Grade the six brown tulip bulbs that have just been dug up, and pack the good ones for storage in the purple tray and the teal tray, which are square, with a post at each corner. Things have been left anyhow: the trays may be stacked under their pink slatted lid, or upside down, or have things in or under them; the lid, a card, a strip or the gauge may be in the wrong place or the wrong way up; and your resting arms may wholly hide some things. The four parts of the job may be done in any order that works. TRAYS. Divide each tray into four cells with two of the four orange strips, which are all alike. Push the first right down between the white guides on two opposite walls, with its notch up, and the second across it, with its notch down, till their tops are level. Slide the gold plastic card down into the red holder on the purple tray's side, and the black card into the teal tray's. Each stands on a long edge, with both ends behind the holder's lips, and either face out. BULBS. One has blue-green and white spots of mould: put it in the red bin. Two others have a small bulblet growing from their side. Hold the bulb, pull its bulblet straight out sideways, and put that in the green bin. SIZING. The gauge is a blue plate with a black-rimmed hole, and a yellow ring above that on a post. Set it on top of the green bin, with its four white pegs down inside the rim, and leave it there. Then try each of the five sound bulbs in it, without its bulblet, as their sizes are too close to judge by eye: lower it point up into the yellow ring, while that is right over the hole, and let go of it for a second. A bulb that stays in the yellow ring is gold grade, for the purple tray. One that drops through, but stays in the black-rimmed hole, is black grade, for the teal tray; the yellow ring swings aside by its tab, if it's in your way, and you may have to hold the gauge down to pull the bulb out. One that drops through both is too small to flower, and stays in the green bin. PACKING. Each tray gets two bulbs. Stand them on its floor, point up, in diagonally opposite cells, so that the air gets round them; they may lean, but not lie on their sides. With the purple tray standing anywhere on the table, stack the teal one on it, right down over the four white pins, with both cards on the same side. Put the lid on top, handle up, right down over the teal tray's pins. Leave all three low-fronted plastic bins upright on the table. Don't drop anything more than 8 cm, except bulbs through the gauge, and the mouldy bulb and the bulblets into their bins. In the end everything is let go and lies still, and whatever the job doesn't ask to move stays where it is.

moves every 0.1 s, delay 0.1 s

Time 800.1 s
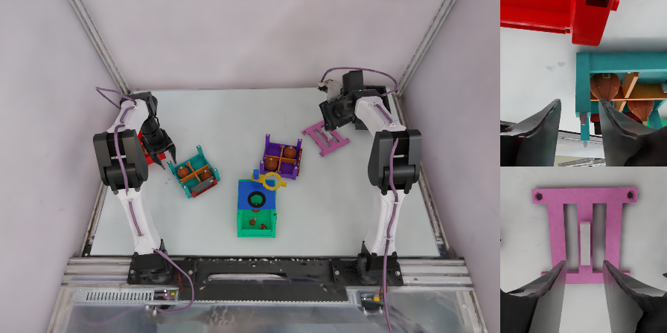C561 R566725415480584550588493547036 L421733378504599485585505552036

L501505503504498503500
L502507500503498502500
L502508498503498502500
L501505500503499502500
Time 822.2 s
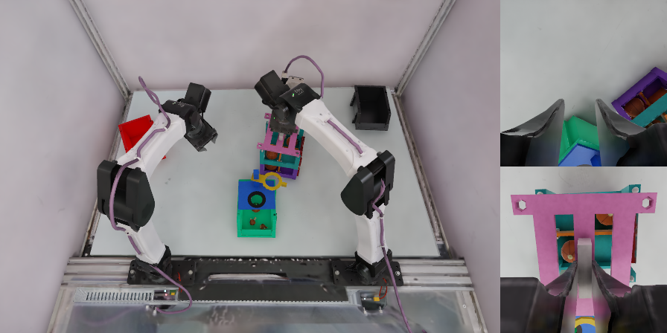C561 R520692388517582555597497475012 L458708384493592538575480563029

R501523508493497497490
R500524503493497497490
R499525502493497498490
R500528501493497498490
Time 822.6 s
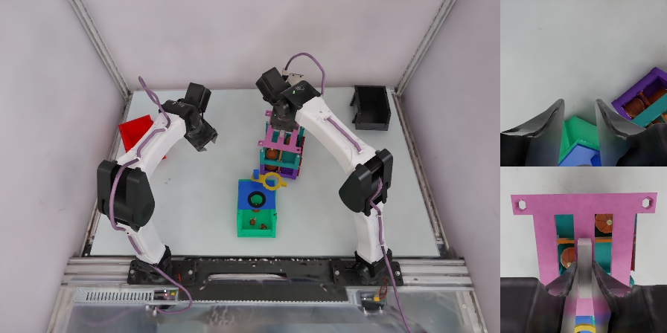C561 R521692390517582555597497475012 L458708384493592538575480563029

R500529501493497498490
R500531501493498498490
R501531501493498498490
R501530501494498498490
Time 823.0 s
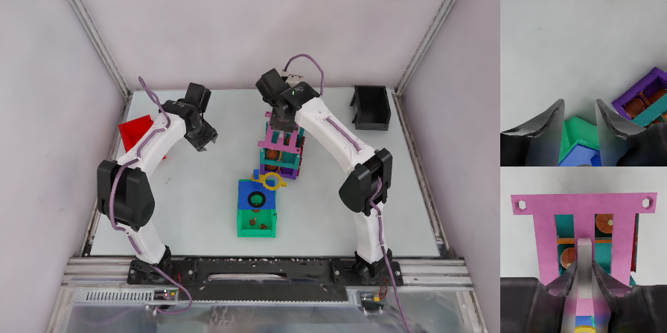C561 R521694390517582555597497476012 L458708384493592538575480563029

R501530501494498498490
R501527501494498498490
R501522501494498499490
R501520501495498499490
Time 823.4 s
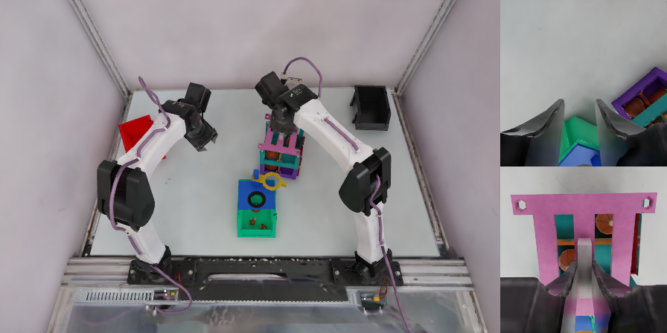C561 R521696391517582554597496476012 L458708384493592538575480563029

R501521500494498498490
R501521500494498498490
R502520499494498498490
R501518499495499498490
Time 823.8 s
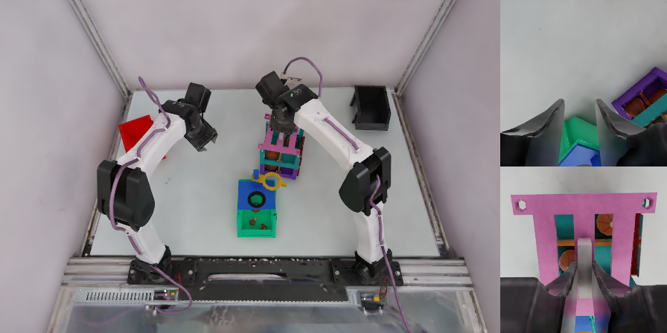C561 R521697391516583554597496476012 L458708384493592538575480563029

R500515499496499498490
R499507499
hold
R499498499
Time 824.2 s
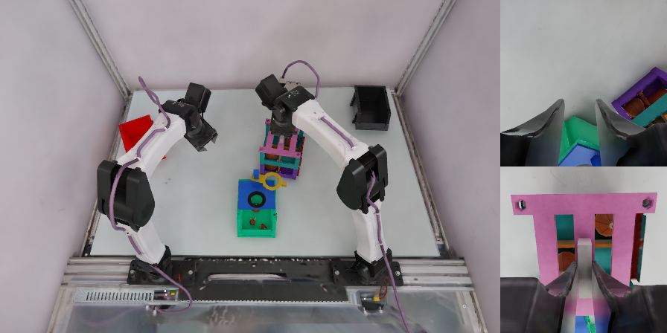C561 R521702391518585550597493477012 L458708384493592538575480563029

R499498499
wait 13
R501501500
R500503500
R501505500
R500508500
R500507500
R499505500
R500502500
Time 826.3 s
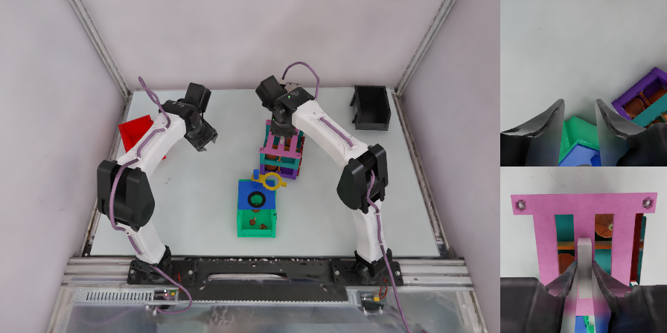C561 R521703391518585550597492477012 L458708384493592538575480563029

R500502500
R500502500
R500502500
R500502500
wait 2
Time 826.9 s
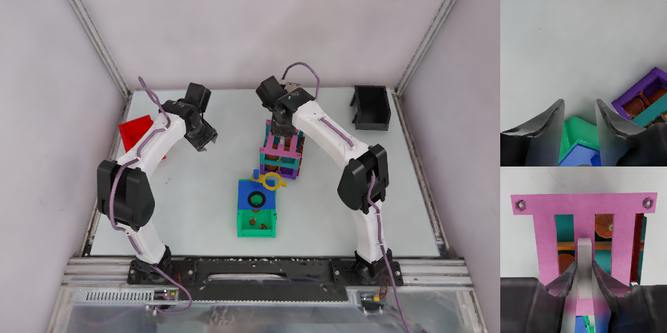C561 R521703391518584551597493477012 L458708384493592538575480563029

hold
hold
R500501500500500500519
R500501500500500500519
R499490498500500500517
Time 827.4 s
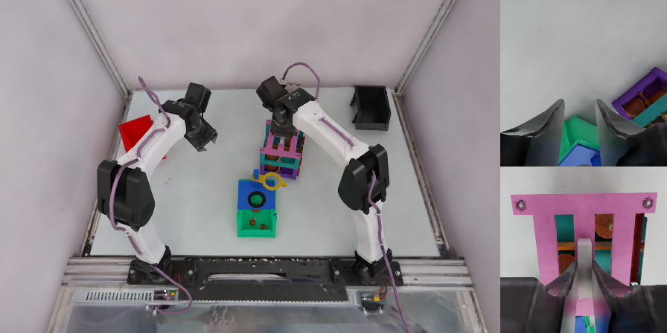C561 R522704391518584550597493477020 L458708384493592538575480563029

R499476497
R504464495
R509459492
R525470486
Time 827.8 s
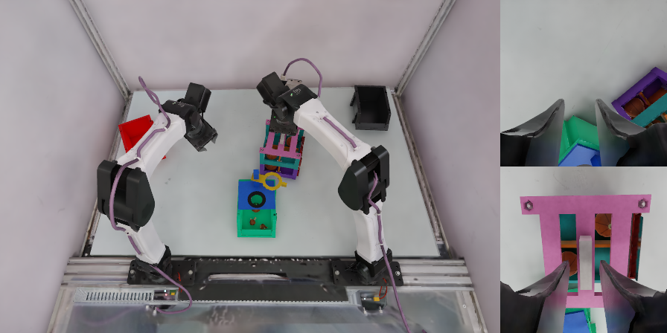C561 R521698391517584552597495477030 L458708384493592538575480563029

R538477482497500498500
R537480483
R543480485
R542483487
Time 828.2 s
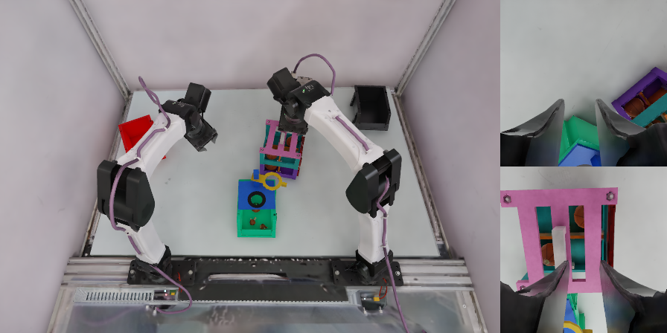C561 R530694388518585550597494476030 L458708384493592538575480563029

R542490486
R531490492
R524489496503497501500
R518490498503497501500
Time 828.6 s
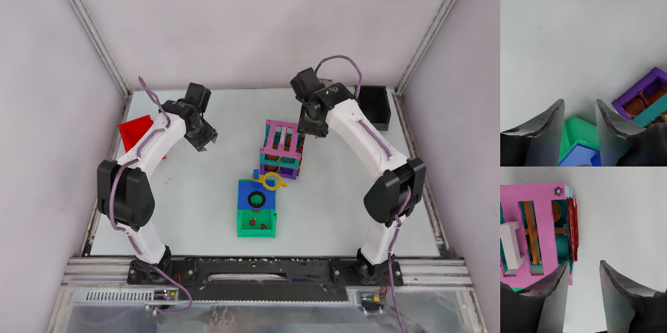C561 R543692384520586548596492475030 L458708384493592538575480563029

R517492497502497501500
R516491497502497501500
R515490498503498501500
R512491498503498501500
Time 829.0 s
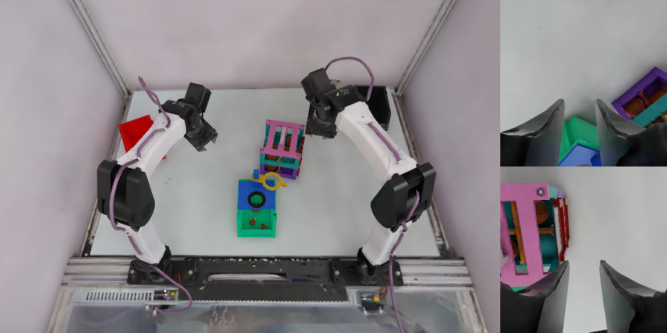C561 R548692383519586548597492476030 L458708384493592538575480563029

R510491498503498501500
R509491499503498501500
R510491499
R509491499
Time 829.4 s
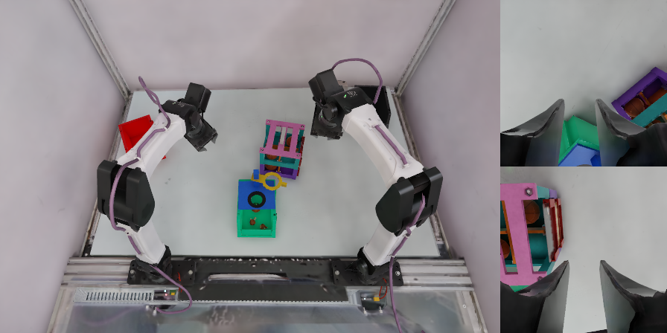C561 R551692382518585549597493476030 L458708384493592538575480563029

R506491500
R503492500
R501492501
R501493500
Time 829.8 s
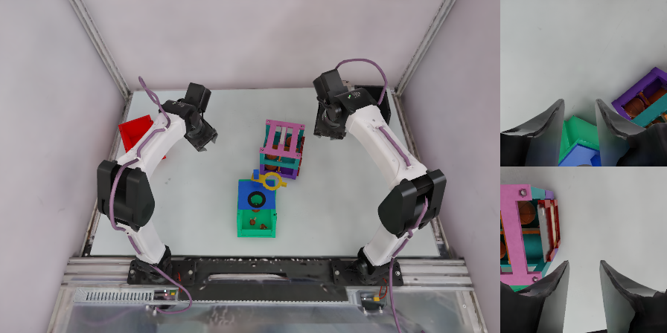C561 R553692382518585549597493477030 L458708384493592538575480563029

R501492501
R501492501
R501492501
R501493501
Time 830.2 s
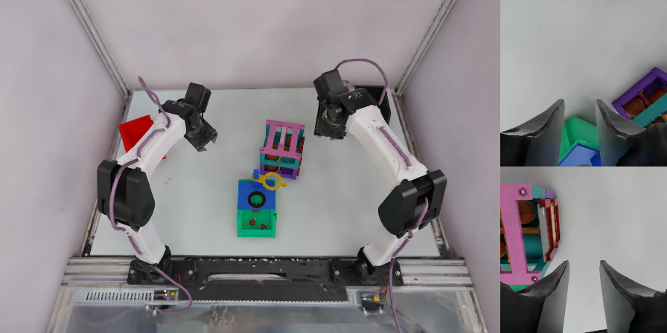C561 R553691382517585550597493477030 L458708384493592538575480563029

R500495501
R500496501
R499498501
R499498502
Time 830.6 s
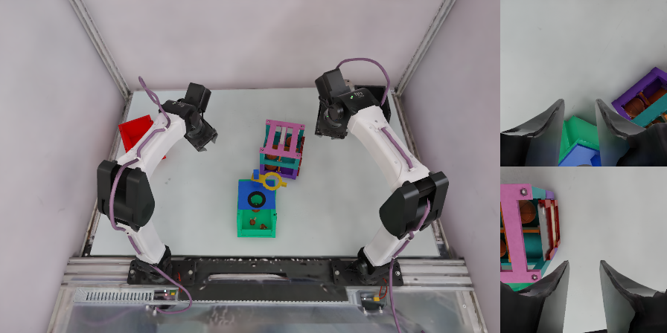C561 R553690381517585550597494478030 L458708384493592538575480563029

R499498502
R499498501
hold
hold
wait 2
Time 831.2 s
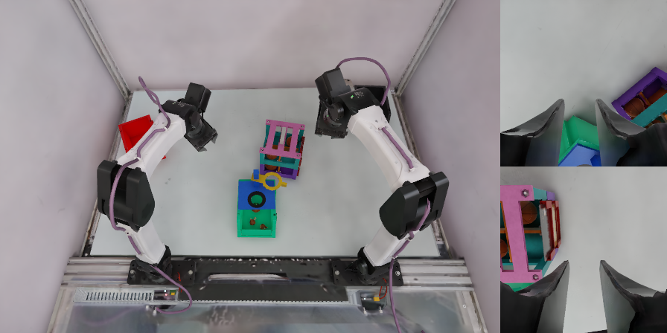C561 R553690382517584551597494478030 L458708384493592538575480563029

hold
hold
hold
hold
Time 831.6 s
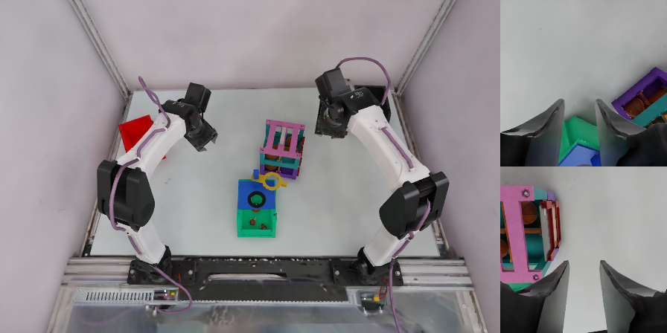C561 R553690382517584551597494478030 L458708384493592538575480563029

hold
hold
hold
hold
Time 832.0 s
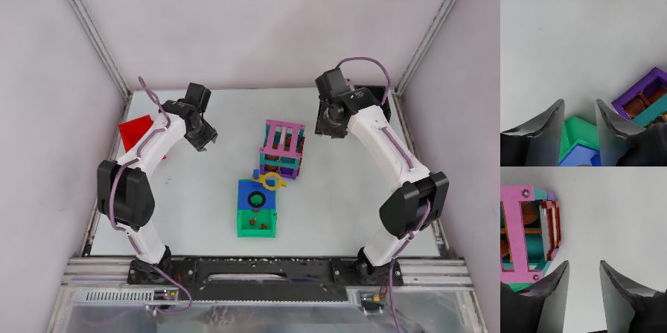C561 R553690382517584551597494478030 L458708384493592538575480563029

hold
hold
hold
hold
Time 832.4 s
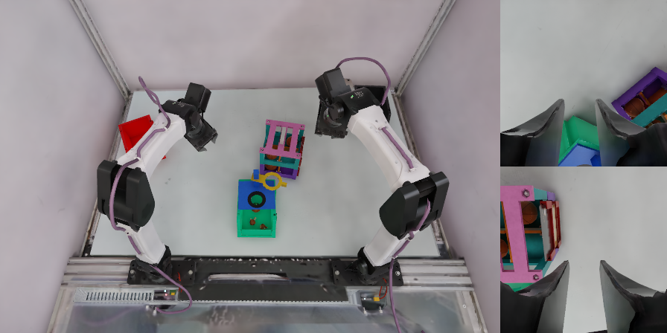C561 R553690382517584551597494478030 L458708384493592538575480563029

done
